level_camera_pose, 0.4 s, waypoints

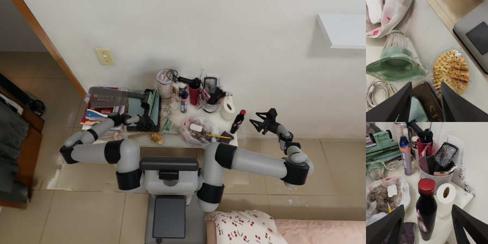R 396 956 535, -68 31 66, 70 -1 72, 55. L -164 1122 547, 63 78 -6, -50 35 -79, 33. Camera 1235, 1 88 47, 100 -1 0
R599739384432531566570499572055 L459780387563578494450535421033

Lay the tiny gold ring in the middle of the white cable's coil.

L471773395538592498411536471034
